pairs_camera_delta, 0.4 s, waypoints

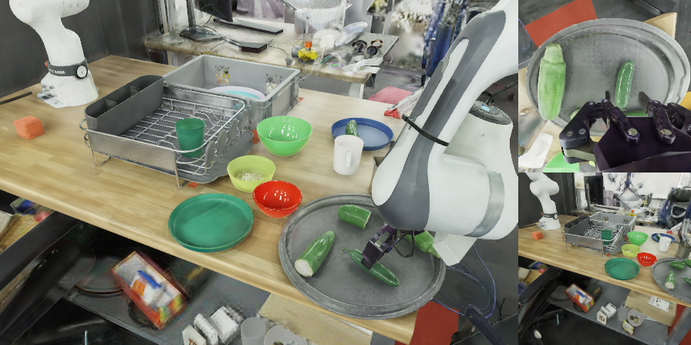R 220 155 759, -19 69 70, -71 39 -58, 55. Camera 602, 0 -83 -56

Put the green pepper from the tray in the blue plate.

position x=-3 y=+19 z=+15 rotation rx=+0.1 ry=+0.1 rz=+0.0 grip=-1
